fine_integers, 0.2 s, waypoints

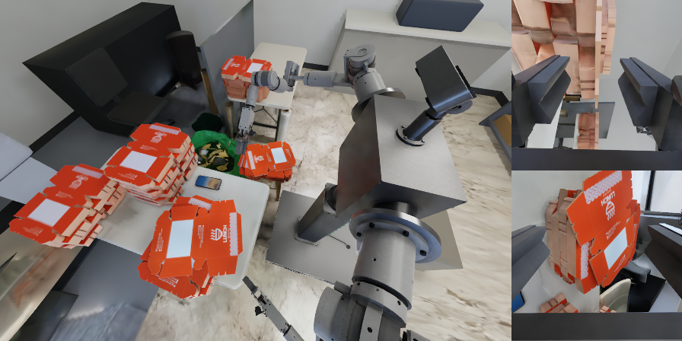R 451 -50 396, -1 78 -62, -1 62 78, 72. L 269 426 178, 88 -47 -1, 1 -1 100, 40. Camera 230 406 1051, 16 -50 -85, -96 -29 0
45054,-5007,39600,256,-28280,-13666,7229,26899,42620,17776,14144,8391,8400,3952

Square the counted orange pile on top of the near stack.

45046,-4998,39610,256,-28276,-13669,7420,27132,42773,17911,14145,8362,8468,4059
